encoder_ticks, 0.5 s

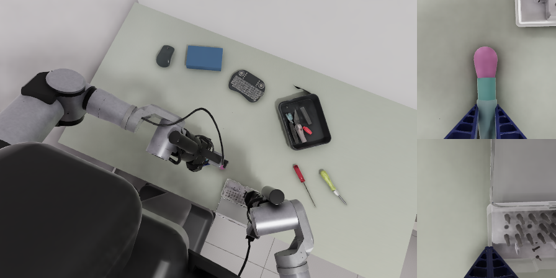R joints 14 -59 12 -130 -43 79 125, 182 -327 24, 0 0 -100, 0 100 0, 2. L joints -62 25 -83 -98 52 50 90, 240 -119 17, -1 -50 -87, -100 3 0, 18. Camera 185 -142 885, 15 7 -99, 39 -92 0
2212,1373,2188,565,1562,2944,3470,2,1339,2337,1108,936,2645,2616,3070,18

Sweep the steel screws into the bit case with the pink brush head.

2208,1377,2193,571,1566,2942,3468,14,1339,2337,1107,936,2645,2616,3070,31
